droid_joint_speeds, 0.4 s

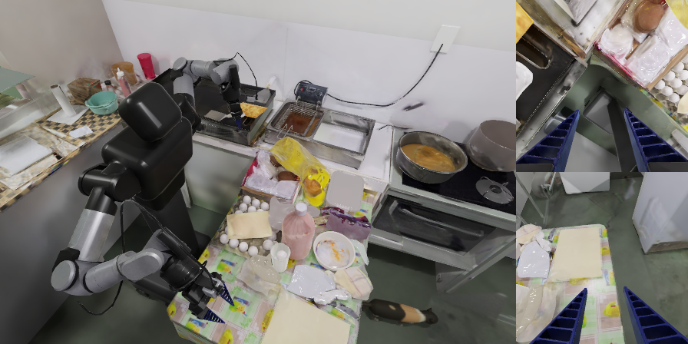R joints -19 -66 -6 -124 -45 76 -51, 486 -374 249, 78 -7 -62, -9 -100 0, 51. L joints 70 72 102 -136 115 97 31, 151 418 304, 17 7 -98, 66 -75 6, 64. Camera 661 -565 1108, -26 64 -72, 93 38 0

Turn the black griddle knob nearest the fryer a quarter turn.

[0.00, 0.00, 0.00, 0.00, 0.00, 0.00, 0.00, 0.51, 0.46, -0.08, 0.03, 0.05, 0.07, 0.09, -0.28, 0.38]
